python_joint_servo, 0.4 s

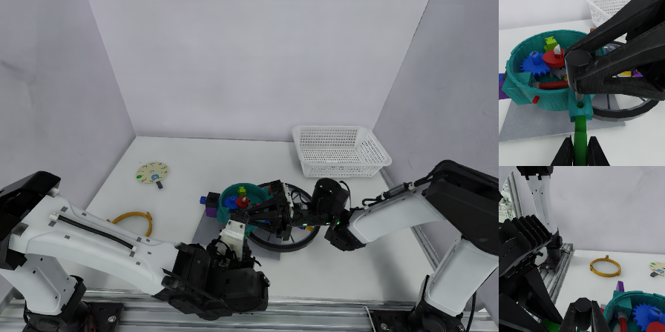R joints 52 99 36 64 -43 -1, 169 6 205, -9 100 1, 100 9 2, 13. L joints -93 100 64 -28 -61 -61, 130 25 154, 86 -25 -44, -28 -96 -1, 10. Camera -174 11 666, 75 0 -66, 2 -100 2
right.servo_j([0.910, 1.733, 0.631, 1.112, -0.752, -0.016])
right.gripper.move(0.013)
left.servo_j([-1.623, 1.752, 1.115, -0.495, -1.063, -1.071])
left.gripper.move(0.010)

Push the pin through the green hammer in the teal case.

right.servo_j([0.909, 1.770, 0.615, 1.163, -0.753, -0.005])
right.gripper.move(0.000)
left.gripper.move(0.000)
